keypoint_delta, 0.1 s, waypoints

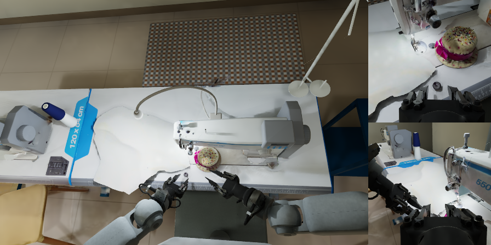R -31 926 140, -76 42 50, 55 0 84, 32. L -151 1041 147, 30 76 57, 88 0 -47, 42. Camera 1074, -13 92 37, 99 14 0

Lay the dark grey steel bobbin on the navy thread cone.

R500499500503502504498502496 L502506504494500503506500497
